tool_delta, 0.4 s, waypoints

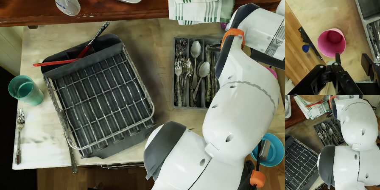R 422 844 390, 14 99 -6, -88 15 44, 38. Camera 1022, 0 95 30, 100 0 0

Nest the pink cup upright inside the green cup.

R497503600499500499501
